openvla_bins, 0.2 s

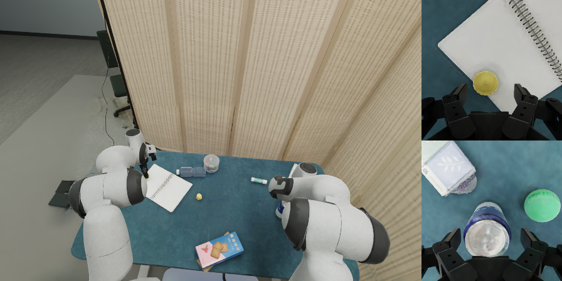R 400 345 1116, -2 71 71, 37 66 -65, 85. L -392 189 1271, -3 70 71, 38 67 -64, 66. Camera 1126, 3 -70 -71

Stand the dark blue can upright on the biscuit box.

128 128 128 128 128 128 255 128 129 128 128 128 128 199
